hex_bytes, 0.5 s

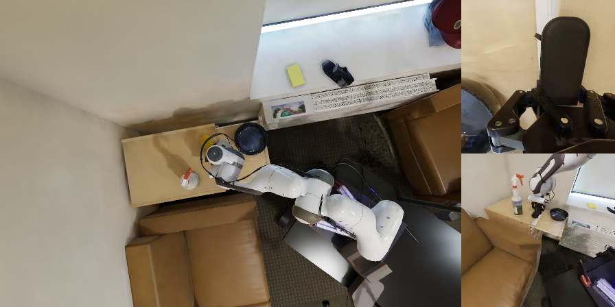R -90 1567 69, -1 100 -1, -99 -1 -16, 62. Camera 1579, -2 100 6, 100 2 0

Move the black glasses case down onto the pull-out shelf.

8B17545B5800800800C1D
